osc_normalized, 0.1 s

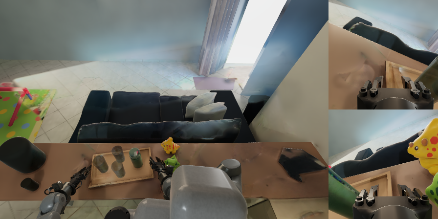R 403 142 72, 73 44 -52, 23 -88 -42, 46. L 299 565 69, 85 -4 -52, 21 -89 41, 45. Camera -48 57 1104, 66 3 -75, 8 -100 3

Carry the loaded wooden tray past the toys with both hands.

[0.003, 0.000, 0.001, 0.000, 0.000, 0.000, -0.03, 0.000, -0.002, 0.002, 0.000, 0.000, 0.000, -0.02]
